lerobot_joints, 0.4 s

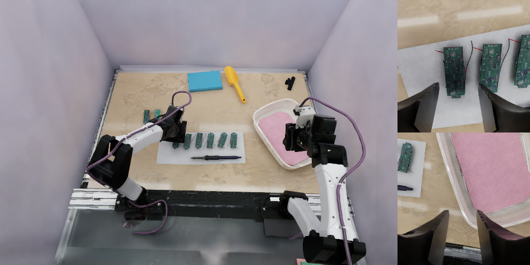R joints -6 49 54 -52 -12 -11, 229 -296 212, 68 13 -72, 19 -98 0, 39. L joints -26 89 50 -24 -7 -19, 300 172 52, 46 -8 -89, -10 -99 4, 54. Camera -163 24 977, 47 4 -88, 5 -100 -2
{"right_j1.pos": -5.5, "right_j2.pos": 49.0, "right_j3.pos": 54.4, "right_j4.pos": -51.8, "right_j5.pos": -11.7, "right_j6.pos": -11.2, "right_grip.pos": 44, "left_j1.pos": -26.0, "left_j2.pos": 88.9, "left_j3.pos": 50.4, "left_j4.pos": -23.7, "left_j5.pos": -7.5, "left_j6.pos": -18.7, "left_grip.pos": 62}

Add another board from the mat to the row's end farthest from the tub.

{"right_j1.pos": -5.5, "right_j2.pos": 49.0, "right_j3.pos": 54.4, "right_j4.pos": -51.8, "right_j5.pos": -11.7, "right_j6.pos": -11.2, "right_grip.pos": 46, "left_j1.pos": -26.8, "left_j2.pos": 88.2, "left_j3.pos": 48.5, "left_j4.pos": -22.1, "left_j5.pos": -9.4, "left_j6.pos": -20.4, "left_grip.pos": 61}
